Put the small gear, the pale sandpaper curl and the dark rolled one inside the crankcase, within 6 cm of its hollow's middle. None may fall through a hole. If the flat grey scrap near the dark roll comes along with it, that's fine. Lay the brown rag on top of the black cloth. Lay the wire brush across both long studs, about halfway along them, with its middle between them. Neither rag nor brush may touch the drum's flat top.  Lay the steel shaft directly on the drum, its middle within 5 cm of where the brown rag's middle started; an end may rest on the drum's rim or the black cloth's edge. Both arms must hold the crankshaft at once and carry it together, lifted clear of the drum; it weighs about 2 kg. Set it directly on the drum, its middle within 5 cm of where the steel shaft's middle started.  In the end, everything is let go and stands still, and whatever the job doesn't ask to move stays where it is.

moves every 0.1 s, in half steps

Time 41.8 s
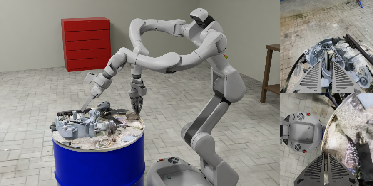C520 R500703712500600501411501454008e501582781 L421677669441581499509508599033e547594646

R472418524
R465410534
R457406538
R456406535
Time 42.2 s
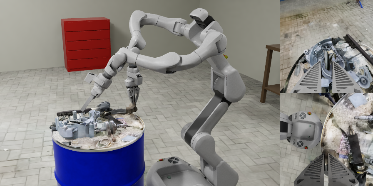C520 R494687719501600502411502454008e501569789 L421677669441581499509508599033e547594646

R465426528
R472444518
R488470509
R495488502
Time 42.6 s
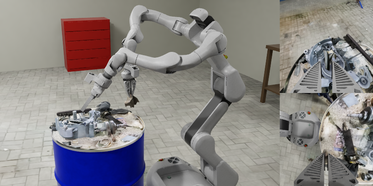C520 R488676723500600501411500454008e503561794 L421677669441581499509508599033e547594646

hold
hold
hold
hold
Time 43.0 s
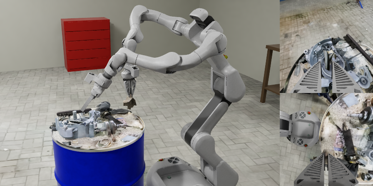C520 R489676723500600501411501454008e503561795 L421677669441581499509508599033e547594646

hold
hold
hold
hold
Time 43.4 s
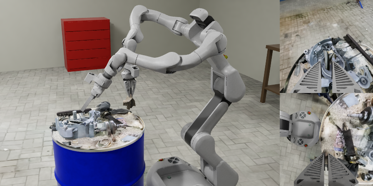C520 R489676723500600501411501454008e503561795 L421677669441581499509508599033e547594646

hold
hold
hold
hold
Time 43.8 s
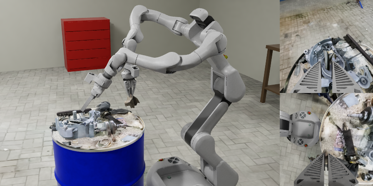C520 R489676723500600501411501454009e503561795 L421677669441581499509508599033e547594646

hold
hold
hold
hold
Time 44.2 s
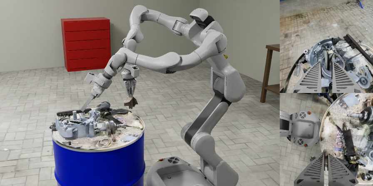C520 R489676723500600501411501454009e503561795 L421677669441581499509508599033e547594646

hold
hold
hold
hold
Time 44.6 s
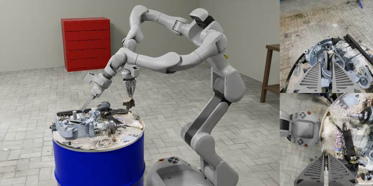C520 R489676723500600501411501454009e503561795 L421677669441581499509508599033e547594646

hold
hold
hold
hold
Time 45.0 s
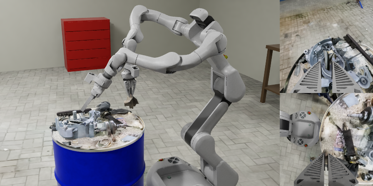C520 R489676723500600501411501454009e503561795 L421677669441581499509508599033e547594646

hold
hold
hold
hold
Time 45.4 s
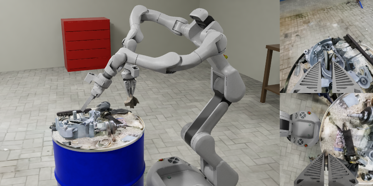C520 R489676723500600501411501454009e503561795 L421677669441581499509508599033e547594646

hold
hold
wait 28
R479492512500498500500
R458486523
